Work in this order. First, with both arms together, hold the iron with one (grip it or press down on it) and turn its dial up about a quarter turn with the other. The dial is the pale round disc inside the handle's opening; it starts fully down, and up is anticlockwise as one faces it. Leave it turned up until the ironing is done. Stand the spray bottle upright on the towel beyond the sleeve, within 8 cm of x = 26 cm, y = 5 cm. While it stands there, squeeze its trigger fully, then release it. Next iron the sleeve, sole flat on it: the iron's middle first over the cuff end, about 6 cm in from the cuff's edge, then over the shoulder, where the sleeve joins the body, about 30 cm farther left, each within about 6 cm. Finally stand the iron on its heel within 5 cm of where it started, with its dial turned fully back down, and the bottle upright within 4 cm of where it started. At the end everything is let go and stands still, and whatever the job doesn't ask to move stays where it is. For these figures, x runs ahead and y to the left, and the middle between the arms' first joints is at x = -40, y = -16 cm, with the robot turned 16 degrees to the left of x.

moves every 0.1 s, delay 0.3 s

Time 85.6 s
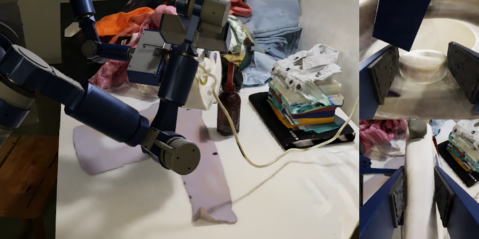C531 R515628547516565574597505475026e491636451 L516635544594505467468541415050e419586619

L500499502501511505500
L500500502501506502500e491512515
Le495511509
hold
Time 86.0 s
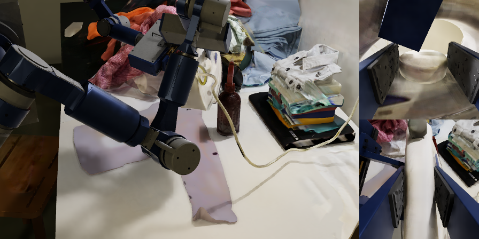C531 R515628547516565574596506474026e491636451 L516634544584514447446537425050e412582629

hold
hold
hold
hold
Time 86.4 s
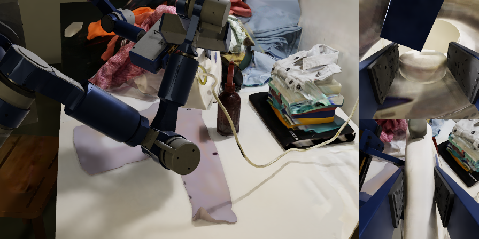C531 R515628547516565574596506474026e491636451 L516635543582515445444537426050e411585631

L500500500500500500514
L500500500500500500509
hold
hold
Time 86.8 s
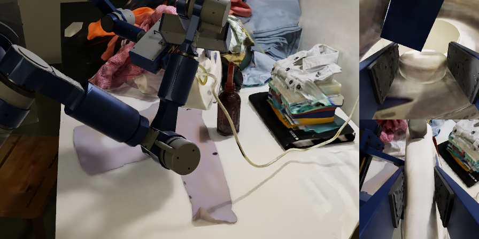C531 R515628547516565574597505475026e491636451 L516635544582515445444537426053e411584631

hold
hold
hold
L495499503500499500500
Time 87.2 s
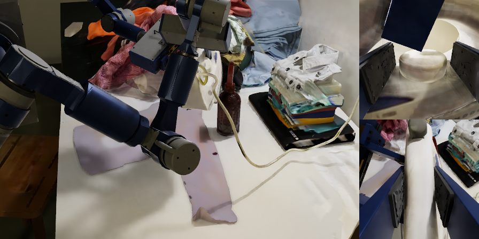C531 R515628547516565574597505475026e491636451 L516635543582515445444537426059e410584632

L490498506500498499500
L489498508
L489498508500498499500
L488498508
L488498507499498500500e492500509
L489497507
